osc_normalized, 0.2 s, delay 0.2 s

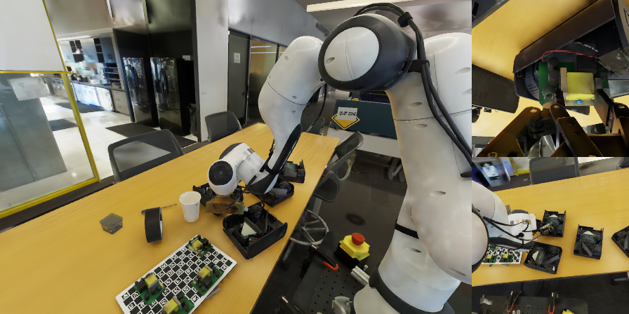R 609 -46 99, 46 -54 -70, 76 64 1, 35. Camera 117 462 603, 59 -68 -42, -74 -67 4

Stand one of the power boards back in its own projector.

[0.004, 0.000, -0.025, 0.000, 0.000, 0.000, 0.99]
